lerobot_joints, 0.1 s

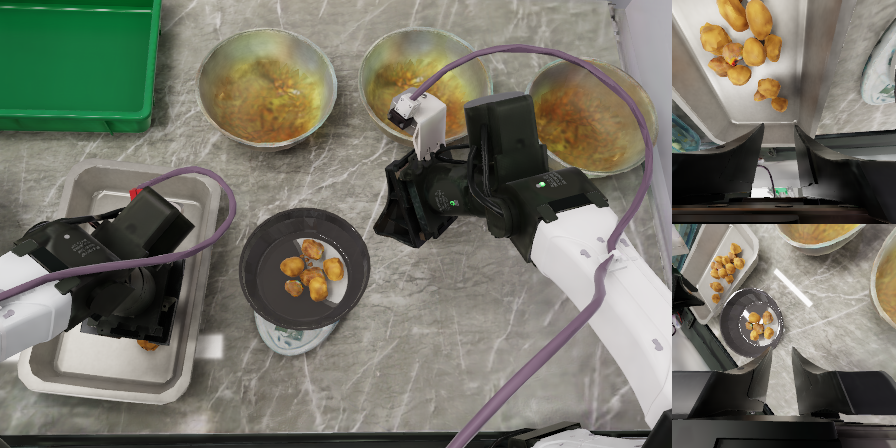R joints 15 83 59 -31 -33 -13, 299 -134 137, 32 66 -69, 68 -66 -31, 30. L joints -39 81 52 -53 -5 -29, 176 160 69, 15 -2 -99, -16 -99 -1, 46. Camera 3 -10 848, 37 -8 -93, -2 -100 8
{"right_j1.pos": 15.1, "right_j2.pos": 82.6, "right_j3.pos": 58.5, "right_j4.pos": -31.4, "right_j5.pos": -32.9, "right_j6.pos": -12.5, "right_grip.pos": 37, "left_j1.pos": -39.3, "left_j2.pos": 81.3, "left_j3.pos": 52.0, "left_j4.pos": -52.9, "left_j5.pos": -4.8, "left_j6.pos": -29.3, "left_grip.pos": 55}

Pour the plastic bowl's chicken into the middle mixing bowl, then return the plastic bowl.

{"right_j1.pos": 16.4, "right_j2.pos": 84.4, "right_j3.pos": 58.6, "right_j4.pos": -28.3, "right_j5.pos": -31.6, "right_j6.pos": -10.7, "right_grip.pos": 36, "left_j1.pos": -39.3, "left_j2.pos": 81.3, "left_j3.pos": 52.0, "left_j4.pos": -52.9, "left_j5.pos": -4.8, "left_j6.pos": -29.2, "left_grip.pos": 57}
